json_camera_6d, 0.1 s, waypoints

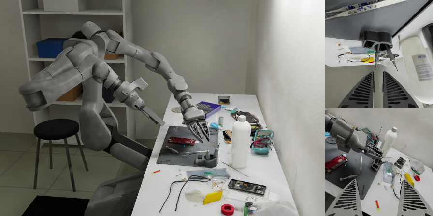R -14 65 1628, 74 66 17, 22 0 -98, 119. L 191 140 1669, 29 67 -69, 96 -20 22, 24. Camera 824, 0 -94 -34
{"right": {"position": [-0.014, 0.065, 1.628], "rotation": [0.640, -0.755, 0.141, 0.217, 0.002, -0.976], "gripper": 0.119}, "left": {"position": [0.191, 0.140, 1.669], "rotation": [-0.010, 0.719, 0.695, 0.956, -0.196, 0.217], "gripper": 0.024}}

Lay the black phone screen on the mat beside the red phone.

{"right": {"position": [-0.014, 0.065, 1.628], "rotation": [0.640, -0.755, 0.141, 0.217, 0.002, -0.976], "gripper": 0.119}, "left": {"position": [0.194, 0.092, 1.702], "rotation": [-0.192, 0.622, 0.759, 0.917, -0.162, 0.364], "gripper": 0.027}}
